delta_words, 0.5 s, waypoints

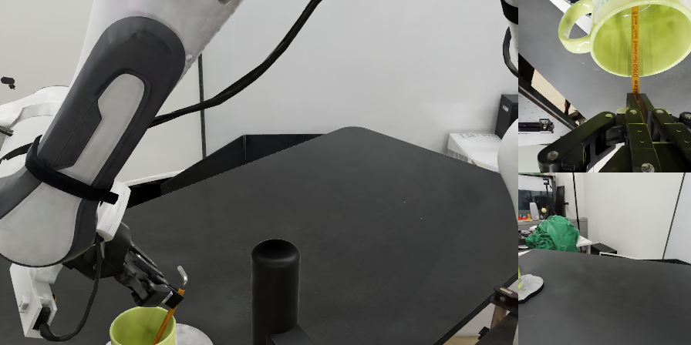R -115 473 609, 55 78 29, -45 -1 89, 7. Camera 625, 0 43 90, 100 0 0

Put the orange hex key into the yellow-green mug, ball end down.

R left 6 down 3 near 5 tipnear 1 close 6
